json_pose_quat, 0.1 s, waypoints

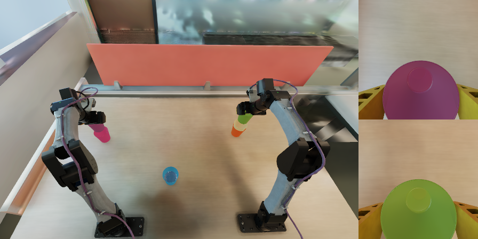R 487 -322 215, 49 0 -87, 1 -100 0, 76. L 453 495 188, 47 3 -88, 8 -100 1, 77. Camera -59 80 827, 63 -4 -78, -3 -100 3
{"right": {"position": [0.487, -0.322, 0.215], "rotation": [0.000, 0.968, 0.003, 0.251], "gripper": 0.076}, "left": {"position": [0.453, 0.495, 0.188], "rotation": [0.007, -0.969, -0.041, -0.245], "gripper": 0.077}}

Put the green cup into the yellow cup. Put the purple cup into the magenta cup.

{"right": {"position": [0.497, -0.322, 0.196], "rotation": [0.001, 0.968, 0.003, 0.252], "gripper": 0.035}, "left": {"position": [0.453, 0.495, 0.168], "rotation": [0.008, -0.968, -0.039, -0.246], "gripper": 0.035}}
